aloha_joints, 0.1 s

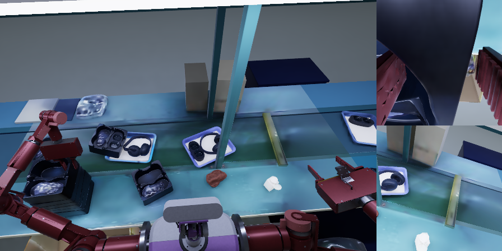R joints 141 19 -40 -115 123 107 25, 180 -479 589, 92 3 -38, 14 -96 26, 92. L joints -39 28 26 -84 -115 118 -27, 411 599 307, -33 -3 -94, 9 -100 0, 44. Camera -128 17 1215, 65 -4 -76, -7 -100 -1
[-0.676, 0.493, 0.460, -1.462, -2.010, 2.058, -0.472, 0.48, 2.454, 0.338, -0.706, -2.015, 2.148, 1.873, 0.442, 1.00]

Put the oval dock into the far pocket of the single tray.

[-0.692, 0.504, 0.459, -1.445, -2.019, 2.078, -0.471, 0.47, 2.454, 0.338, -0.706, -2.015, 2.148, 1.873, 0.442, 1.00]
